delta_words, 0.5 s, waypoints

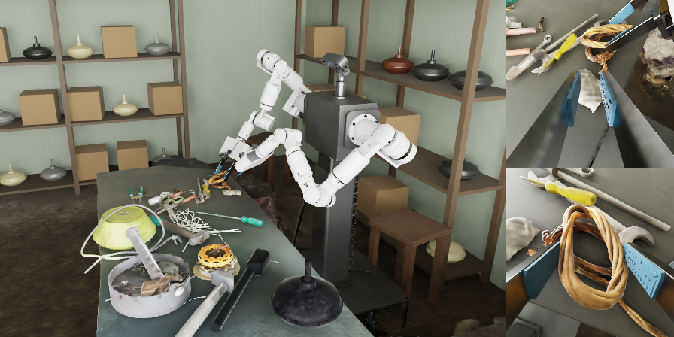R -148 779 2041, -49 80 -36, -63 -3 77, 68. L -70 723 1909, -56 69 47, 64 -1 77, 20. Camera 821, 0 34 94, 100 0 0

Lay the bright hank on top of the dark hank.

R left 1 near 1 tipaway 0 open 14 L left 1 up 1 near 3 tipaway 0 open 1
